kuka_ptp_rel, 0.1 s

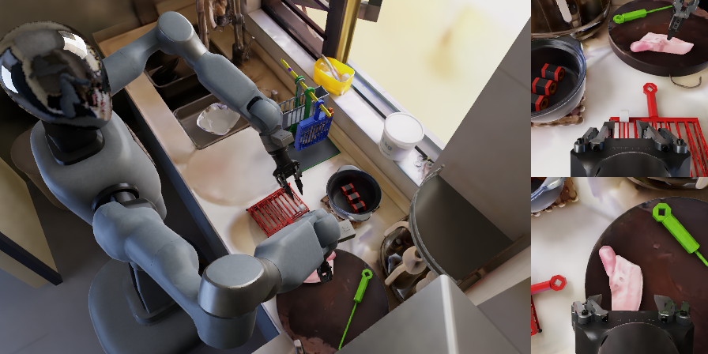R joints 90 29 -148 106 148 -39 31, 394 -431 303, 10 -2 -99, -20 -98 0, 78. L joints 144 78 -92 -81 -82 24 20, 488 -193 299, 4 -61 -79, -100 -6 -1, 34. Camera 57 -670 1413, 29 45 -84, 84 -54 0

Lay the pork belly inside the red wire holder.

R: PTP_REL {A1 -2.49, A2 1.71, A3 -0.23, A4 -0.58, A5 0.16, A6 2.48, A7 -2.17}
R: GRIP(79.5)
L: PTP_REL {A1 0.93, A2 1.04, A3 0.07, A4 1.08, A5 0.12, A6 -0.29, A7 -0.25}
L: GRIP(34.1)
